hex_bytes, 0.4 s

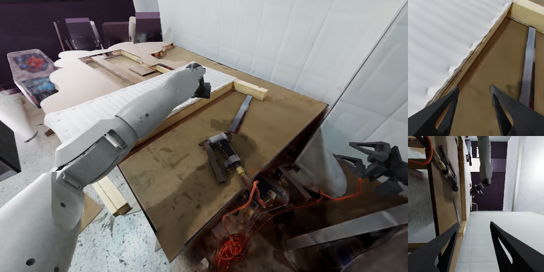R 445 368 309, -84 -1 55, 0 -100 -1, 61. L -16 409 712, 9 78 61, 99 0 -14, 61. Base. Camera 545, 0 70 72, 100 0 0

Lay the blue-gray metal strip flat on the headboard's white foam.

8008008008008008004EB8008008008008008004E981A815779
